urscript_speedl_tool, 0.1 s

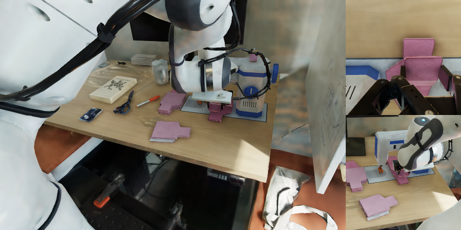R 122 544 755, 10 96 28, -94 0 34, 53. Camera 610, -7 60 80, 99 11 0

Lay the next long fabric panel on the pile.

speedl(in_tool([-0.042, -0.001, -0.239, 0.00, 0.00, 0.00]), a=5)
rq_move(153)
